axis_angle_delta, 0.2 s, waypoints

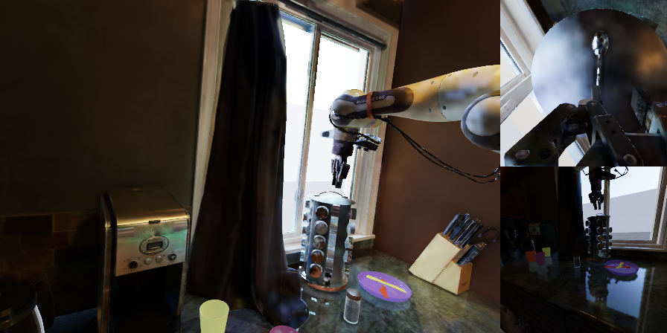R 677 -180 399, 11 -4 -99, -85 52 -11, 36. Camera 52 587 523, 86 -51 -9, -50 -86 8

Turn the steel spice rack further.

position: 2.0 -0.1 -0.5; rotation: 0.52 0.51 0.69 1.2; gripper: 3.6
